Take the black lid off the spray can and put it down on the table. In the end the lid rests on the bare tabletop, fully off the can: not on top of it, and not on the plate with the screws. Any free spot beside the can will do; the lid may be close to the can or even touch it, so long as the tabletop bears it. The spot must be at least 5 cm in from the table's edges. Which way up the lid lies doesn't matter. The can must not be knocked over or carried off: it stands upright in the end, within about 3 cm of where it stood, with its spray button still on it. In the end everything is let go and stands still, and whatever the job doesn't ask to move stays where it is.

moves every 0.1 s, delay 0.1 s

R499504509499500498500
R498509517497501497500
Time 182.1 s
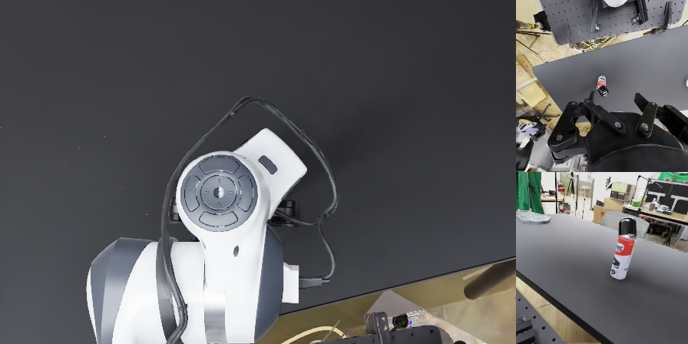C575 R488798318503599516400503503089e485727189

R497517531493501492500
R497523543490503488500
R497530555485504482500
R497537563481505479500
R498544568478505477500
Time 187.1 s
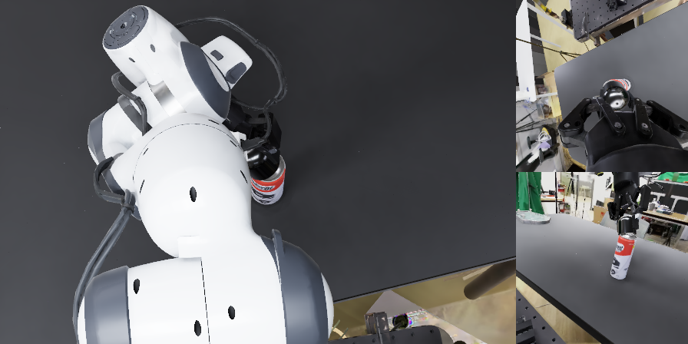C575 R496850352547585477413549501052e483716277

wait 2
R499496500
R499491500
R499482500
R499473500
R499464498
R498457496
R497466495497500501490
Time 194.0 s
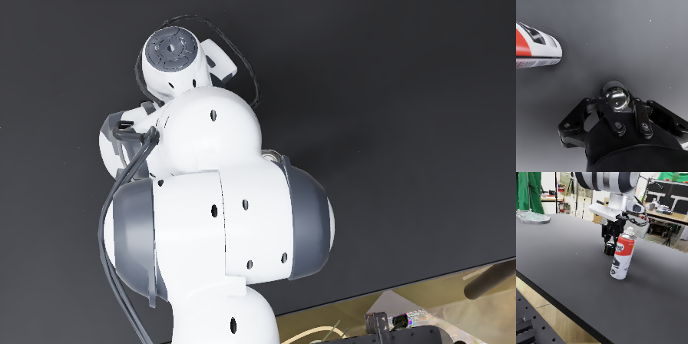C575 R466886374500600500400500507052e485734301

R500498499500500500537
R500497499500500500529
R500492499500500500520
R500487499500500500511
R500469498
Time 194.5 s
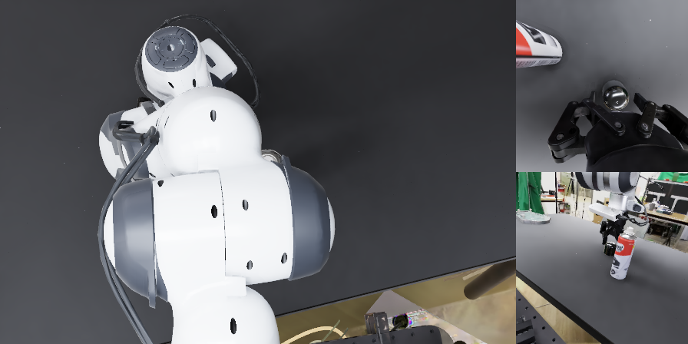C575 R466885375500600500400500507088e485733300

R500453496
R500436493
R500425490
R500442487
R500464485
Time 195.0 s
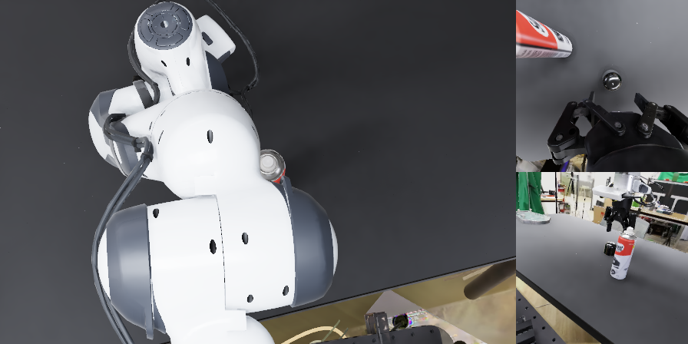C575 R466868378501600503400500508089e485726293

R499486484497499501500
R498500485496499502500
R498504487496499502500
R498502492498499502500
R499499497
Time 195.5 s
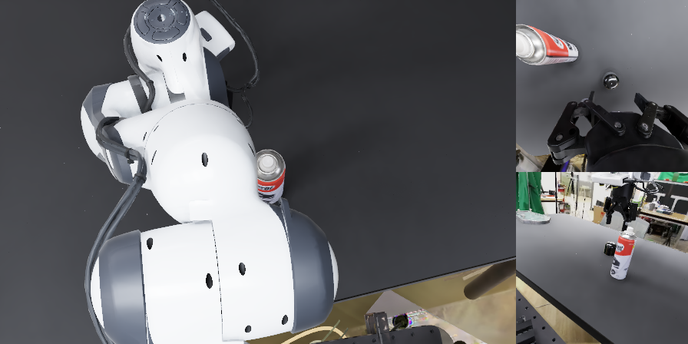C575 R466862374501600501400501507089e485721286

R499498500
R499497501
R500498501
R500498501
hold
hold
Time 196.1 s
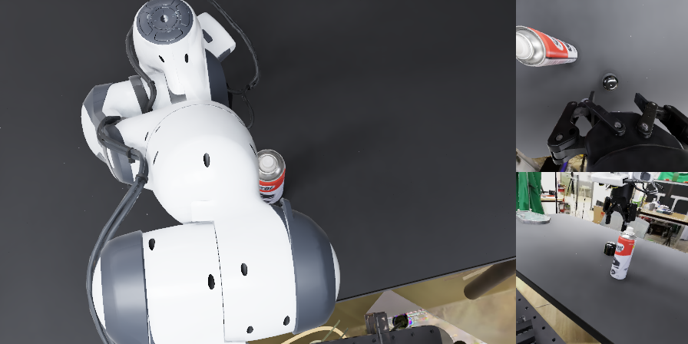C575 R466862374500600500400499507089e485721286

hold
hold
hold
hold
hold
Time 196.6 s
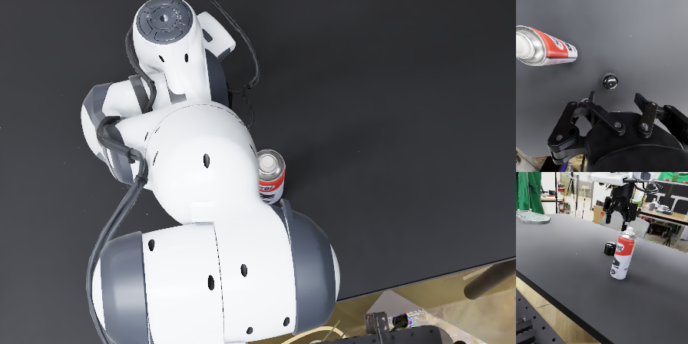C575 R466861374500600501400500507089e485721286

hold
hold
hold
hold
hold
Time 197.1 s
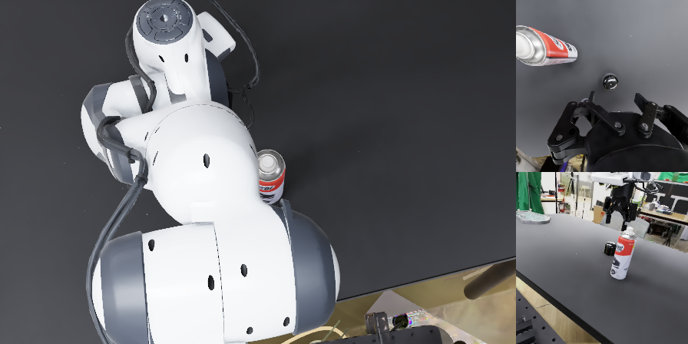C575 R466861374500600501400500507089e485721286

hold
hold
hold
hold
hold
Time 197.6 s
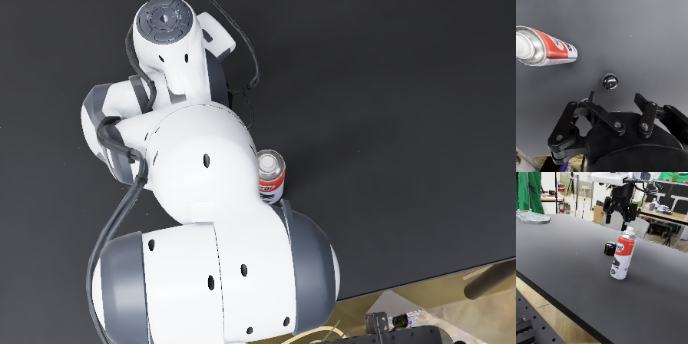C575 R466862374500600500400500507089e485721286

done
